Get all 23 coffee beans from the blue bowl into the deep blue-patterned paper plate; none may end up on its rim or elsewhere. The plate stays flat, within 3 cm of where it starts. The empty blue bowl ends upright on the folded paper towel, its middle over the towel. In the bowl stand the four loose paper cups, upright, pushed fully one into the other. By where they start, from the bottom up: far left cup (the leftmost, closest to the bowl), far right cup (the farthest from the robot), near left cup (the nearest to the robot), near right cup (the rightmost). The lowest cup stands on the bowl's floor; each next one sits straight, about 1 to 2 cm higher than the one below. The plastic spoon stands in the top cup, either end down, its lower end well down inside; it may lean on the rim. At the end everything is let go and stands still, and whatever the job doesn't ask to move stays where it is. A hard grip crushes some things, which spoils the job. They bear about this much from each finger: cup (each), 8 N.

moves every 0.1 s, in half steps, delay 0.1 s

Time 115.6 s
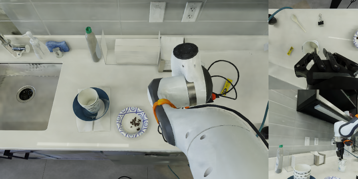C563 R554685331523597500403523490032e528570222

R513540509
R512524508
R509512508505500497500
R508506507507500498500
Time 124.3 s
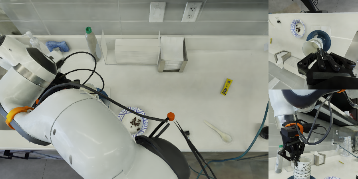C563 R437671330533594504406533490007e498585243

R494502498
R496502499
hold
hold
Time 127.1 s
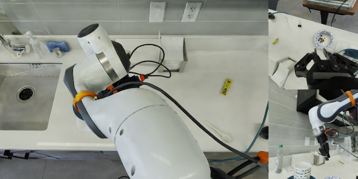C563 R500673325533592480411523461032e518573231

R676544458479474503500
R676544461480474501500
R676542463482474500500
R676542466480474498500
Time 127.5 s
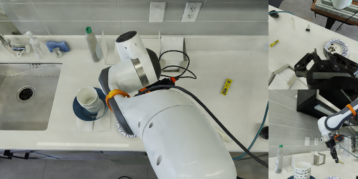C563 R525681321532591473414516451032e523573230

R675542468480472498500
R675546471479472500500
R674550472479472500500
R674552475479474500500
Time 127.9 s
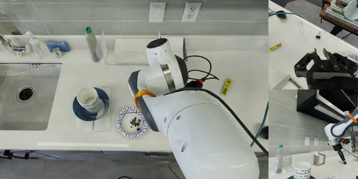C563 R551687317535588467419510442032e528574232

R673554476477474499500
R669556478477474499500
R666556478479474500500
R635562477483480501500
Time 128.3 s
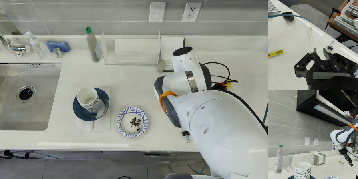C563 R576696312538584461425503434032e533577237

R605566475487484499500
R563546483493488499500
R532524494496488499500
R514504499497490497500
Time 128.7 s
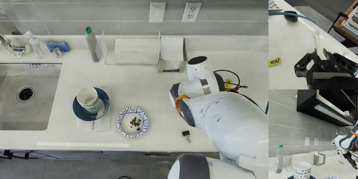C563 R588705309538582458427499432032e538580241

R510492501498490499500
R510490501498490499500
R510490501498492499500
R508490499500494497500
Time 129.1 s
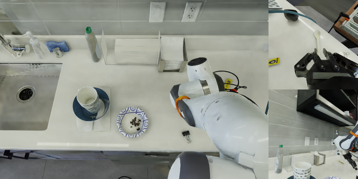C563 R588705310539582459429499430032e538580242

R506492500
R503494497
R501496496
R500498494
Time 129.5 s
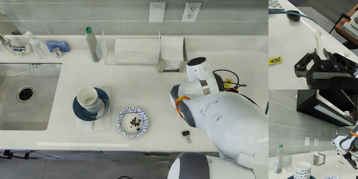C563 R589704310541582459430500429032e538580242

R500500494
R498500493
R497502495
R498502496
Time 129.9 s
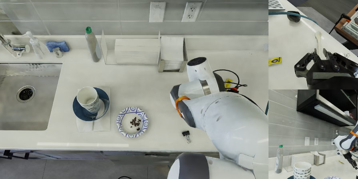C563 R589704310541582459430500429032e538580242

hold
hold
hold
hold
